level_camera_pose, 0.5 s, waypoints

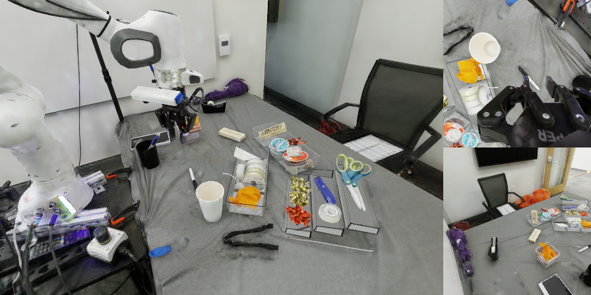R -160 376 613, -5 100 -8, -90 -1 43, 37. Camera 623, -3 57 82, 100 6 0
R460594403495600492410499543037

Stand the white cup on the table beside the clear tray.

R484613376500600500400500508036
